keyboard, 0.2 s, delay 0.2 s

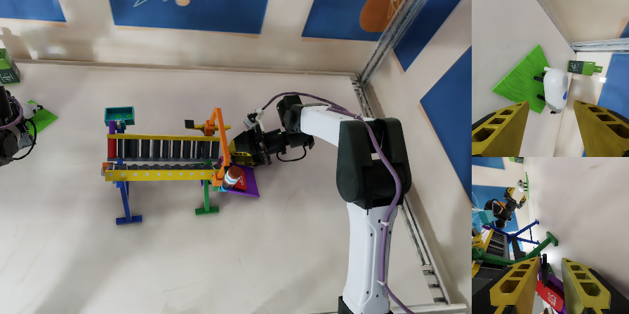R 71 658 425, -90 39 -16, 39 92 7, 29. L -458 637 471, -39 59 71, -26 -81 53, 61. Camera 699, 10 84 54, 99 -12 0

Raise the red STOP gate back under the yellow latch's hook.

R> x1
